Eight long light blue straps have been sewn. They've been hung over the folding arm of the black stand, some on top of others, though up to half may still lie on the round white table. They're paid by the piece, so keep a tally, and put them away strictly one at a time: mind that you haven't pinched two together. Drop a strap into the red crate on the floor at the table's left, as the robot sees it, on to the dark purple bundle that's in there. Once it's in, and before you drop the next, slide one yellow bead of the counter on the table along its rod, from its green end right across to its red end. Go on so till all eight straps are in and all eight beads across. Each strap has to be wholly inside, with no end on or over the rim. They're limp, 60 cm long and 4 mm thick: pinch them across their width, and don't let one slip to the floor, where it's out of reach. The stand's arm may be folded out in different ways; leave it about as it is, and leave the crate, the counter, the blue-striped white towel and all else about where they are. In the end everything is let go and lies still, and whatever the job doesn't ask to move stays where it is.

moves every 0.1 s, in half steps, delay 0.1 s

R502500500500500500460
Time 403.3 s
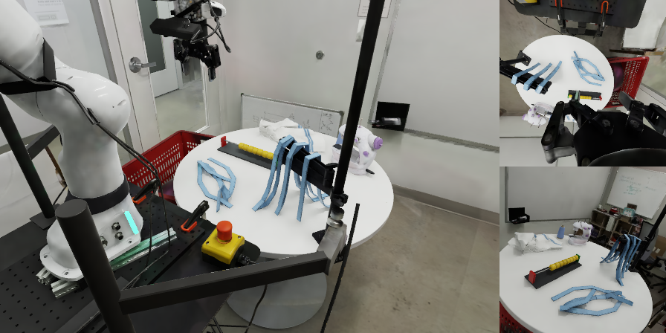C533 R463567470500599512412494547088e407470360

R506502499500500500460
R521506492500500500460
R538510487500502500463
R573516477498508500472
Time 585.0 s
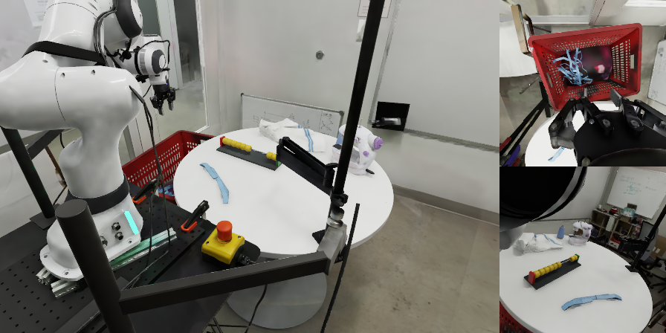C533 R404636575500599512555490583056e405524458

R646506440496498503500
R657506434496496503500
R656506430497496505500
R652506428497496505500
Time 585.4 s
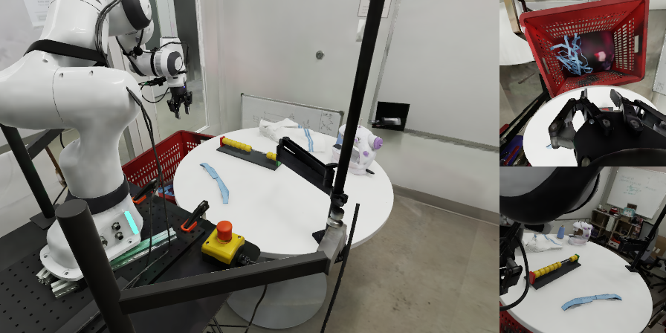C533 R426638567501600508557493582056e412519457

R648506429499496504500
R646506431498496502500
R647506433
R647506437500494502500
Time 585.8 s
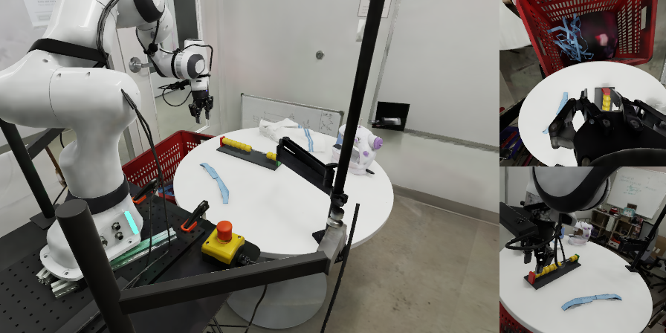C533 R451639555501600503558497582056e422514455

R650508439500494502500
R650508441500494502500
R650510443501496504500
R650510443501496504500
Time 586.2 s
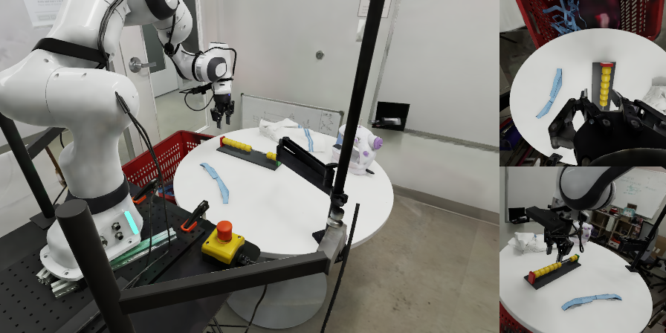C533 R476640545501600500558499582056e432513453

R650510443501494504500
R650514443501494504500
R651520447501494504500
R644548454503494504500
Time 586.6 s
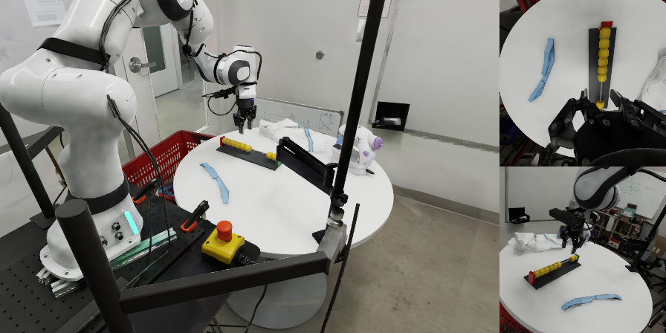C533 R497641535501600499558500581056e441513450

R640576465502492502500
R607606483502492502500
R575626499504492501500
R542622519504492501500
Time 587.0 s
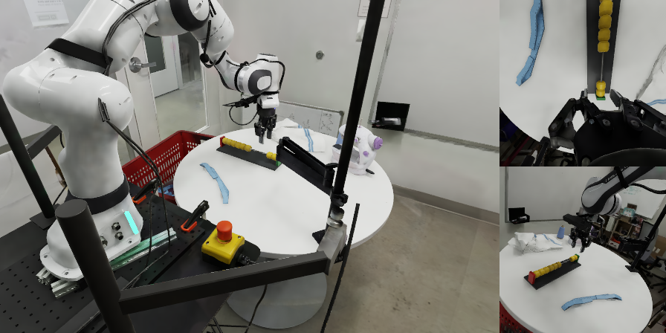C533 R519648523500600498558502581056e452519449

R524608530506494501500
R519584537508494499500
R516564536510494498500
R518544533510494500500
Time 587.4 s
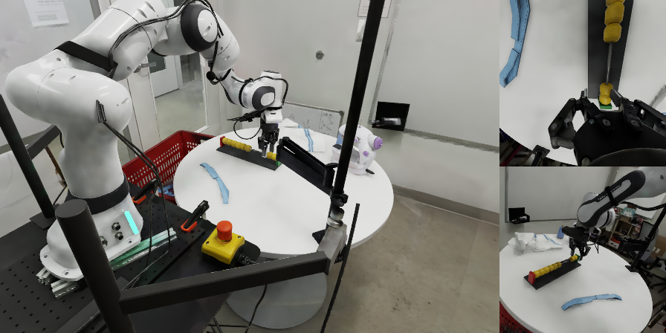C533 R521662522500600496558503582056e456530451

R515540526510496500500
R512534522508496501500
R512530520508496501500
R509526519508496501500
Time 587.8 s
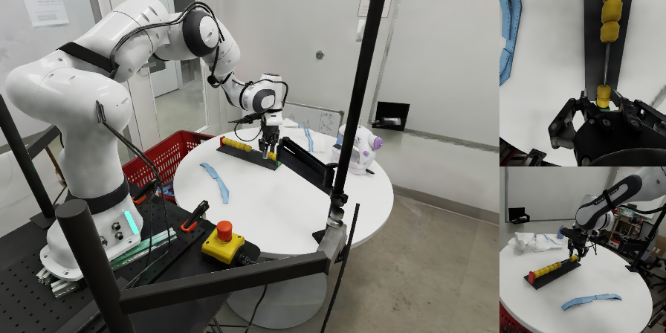C533 R522664523500600497558502582056e456533451

R509522519508496501500
R509522519508496501500
R509520519508496501500
R511518516506496501500
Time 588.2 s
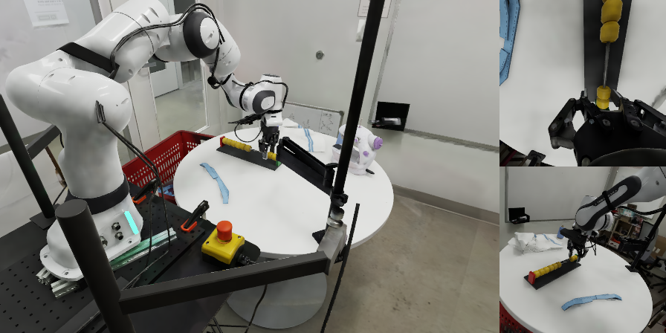C533 R522665524500600498557502582056e456534451

R510512510
R506506509
R501500506
R499496504
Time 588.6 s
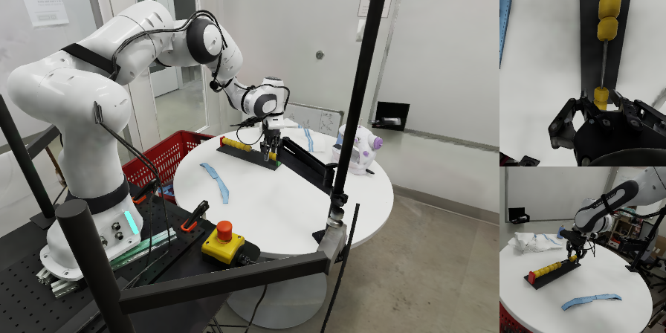C533 R523668525500600500556500583056e458537451

R498496500
R498498498
R497498494
R497498494
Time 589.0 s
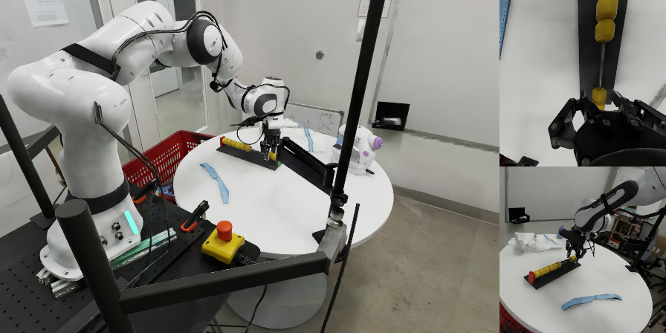C533 R524667526500600501556499583056e458537451

R497498494
R497498494
R497498494
R497498494
R497498494
R497498494
R497498494
R497498496
R497498496
R498496498
R498496498
R500498500500500500460
